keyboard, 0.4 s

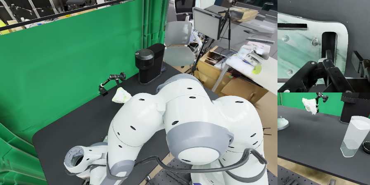R -222 836 127, 1 100 -1, -48 0 -88, 37. Camera 879, 0 76 65, 100 0 0

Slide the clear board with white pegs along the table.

> f8
